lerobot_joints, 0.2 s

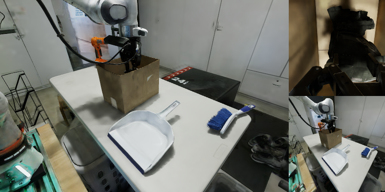R joints 20 4 -23 -115 2 119 -7, 564 -22 172, -3 1 -100, -5 100 1, 51. Camera 136 -591 460, 57 62 -54, 73 -69 -3
{"j1.pos": 20.3, "j2.pos": 4.4, "j3.pos": -23.2, "j4.pos": -114.8, "j5.pos": 2.2, "j6.pos": 118.6, "j7.pos": -7.1, "grip.pos": 57}

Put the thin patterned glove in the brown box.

{"j1.pos": 20.3, "j2.pos": 7.5, "j3.pos": -23.0, "j4.pos": -118.8, "j5.pos": 3.3, "j6.pos": 126.9, "j7.pos": -8.0, "grip.pos": 20}
